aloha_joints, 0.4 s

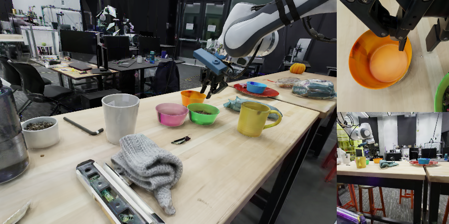R joints -2 -4 2 -127 -1 144 90, 600 -11 77, 33 0 -95, -95 1 -33, 35. Camera 118 571 295, 71 -58 -39, -60 -80 8
[-0.039, -0.061, 0.037, -2.222, -0.020, 2.507, 1.575, 0.41]

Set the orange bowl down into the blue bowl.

[-0.038, -0.005, 0.038, -2.208, -0.022, 2.546, 1.581, 0.41]
